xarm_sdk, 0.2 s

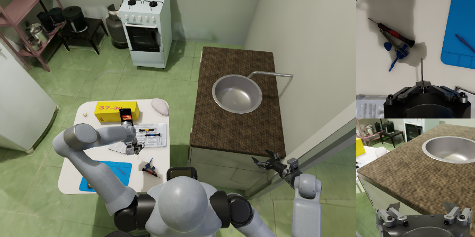R 294 -435 242, 74 34 -58, 41 -91 -1, 90. L 391 269 75, 0 -1 -100, -8 100 -1, 2. Camera -110 8 1317, 52 -1 -85, -4 -100 -2
right.set_servo_cartesian([293.7, -434.6, 242.0, -178.6, -54.7, 22.9])
right.set_gripper_position(850)
left.set_servo_cartesian([390.8, 268.9, 74.7, -179.2, -0.2, -175.3])
left.set_gripper_position(19)

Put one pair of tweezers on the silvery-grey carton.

left.set_servo_cartesian([412.0, 297.5, 74.8, -179.8, 0.2, -168.9])
left.set_gripper_position(0)
